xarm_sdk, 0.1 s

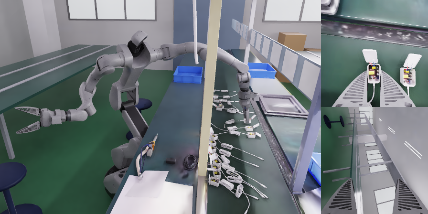R 46 -789 266, 0 -98 18, -13 18 98, 119. L 518 613 36, 12 15 -98, 77 -64 0, 35. Base. Head 32 44. Camera 1407 -886 822, -73 56 -39, 61 79 0
right.set_servo_cartesian([46.0, -789.2, 266.1, 79.7, -7.6, 1.3])
right.set_gripper_position(845)
left.set_servo_cartesian([517.9, 612.7, 36.3, -179.7, -10.9, 50.5])
left.set_gripper_position(246)
base.move(0.0, 0.0, 0.0)
head.move(32.0, 43.6)

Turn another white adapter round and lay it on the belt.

right.set_servo_cartesian([46.1, -789.2, 266.0, 79.7, -7.6, 1.3])
left.set_servo_cartesian([519.1, 611.6, 32.4, -180.3, -11.0, 50.7])
left.set_gripper_position(202)
head.move(31.9, 43.5)
